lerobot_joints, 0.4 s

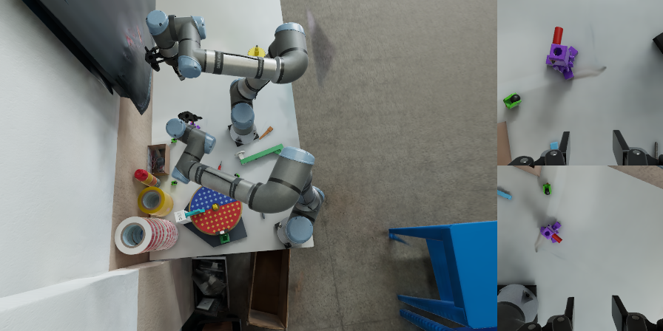R joints -111 -61 -103 -107 89 -23, 201 -529 385, -1 -1 -100, 4 -100 1, 39. L joints -140 -111 -89 -65 78 71, 271 -307 183, -11 -20 -97, -85 52 -1, 43. Camera 219 244 1429, -11 -24 -96, -91 42 0
{"right_j1.pos": -111.0, "right_j2.pos": -60.8, "right_j3.pos": -102.6, "right_j4.pos": -107.1, "right_j5.pos": 89.3, "right_j6.pos": -23.3, "right_grip.pos": 44, "left_j1.pos": -139.8, "left_j2.pos": -111.0, "left_j3.pos": -89.1, "left_j4.pos": -65.1, "left_j5.pos": 77.9, "left_j6.pos": 71.1, "left_grip.pos": 49}

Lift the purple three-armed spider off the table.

{"right_j1.pos": -114.7, "right_j2.pos": -62.0, "right_j3.pos": -101.2, "right_j4.pos": -106.7, "right_j5.pos": 89.5, "right_j6.pos": -24.8, "right_grip.pos": 45, "left_j1.pos": -141.5, "left_j2.pos": -115.8, "left_j3.pos": -84.0, "left_j4.pos": -65.7, "left_j5.pos": 76.8, "left_j6.pos": 73.1, "left_grip.pos": 50}
